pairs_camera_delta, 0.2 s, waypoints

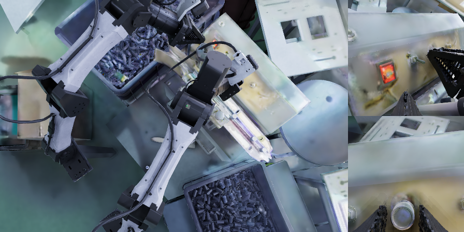R 179 -129 663, 66 -42 63, 57 82 -5, 32. L 73 -211 642, 83 27 48, 12 76 -64, 0. Camera 953, 0 -16 -99

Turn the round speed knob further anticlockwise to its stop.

R: position x=+0 y=-2 z=-5 rotation rx=+0.6 ry=+0.4 rz=-0.3 grip=-4
